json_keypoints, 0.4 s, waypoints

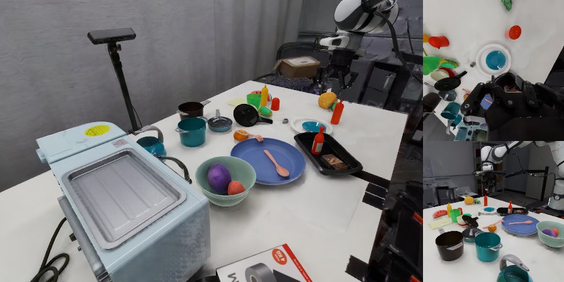R 527 -369 165, 2 17 -98, -100 -1 -2, 61. Camera 311 572 492, 57 -62 -54, -75 -66 -2
{"arm": {"points": [525.4, -389.8, 282.9, 568.1, -368.5, 165.5, 486.7, -369.3, 164.0]}}

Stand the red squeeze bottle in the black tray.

{"arm": {"points": [500.5, -408.7, 276.8, 541.6, -444.0, 162.2, 459.7, -444.7, 162.3]}}
